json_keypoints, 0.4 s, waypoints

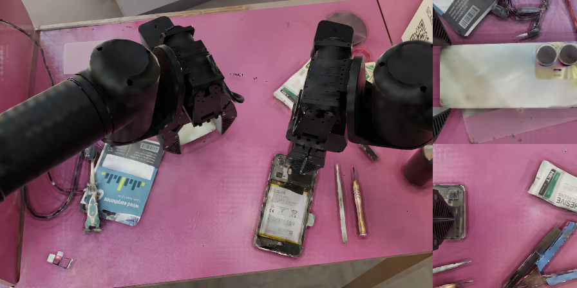R 440 -137 39, 0 0 -100, -38 -92 0, 0. L 514 27 27, 0 1 -100, 35 -94 -1, 74. Camera 154 41 773, 42 -5 -91, -13 -99 0
{"right": {"points": [439.6, -136.9, 159.4, 443.9, -128.2, 39.4, 436.2, -146.7, 39.4]}, "left": {"points": [513.7, 25.4, 146.7, 529.9, -17.4, 26.2, 497.2, 70.8, 27.2]}}

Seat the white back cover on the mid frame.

{"right": {"points": [439.5, -136.9, 159.2, 443.8, -128.2, 39.1, 436.1, -146.6, 39.2]}, "left": {"points": [514.5, 25.2, 155.9, 528.7, -12.7, 35.6, 499.9, 64.7, 36.2]}}
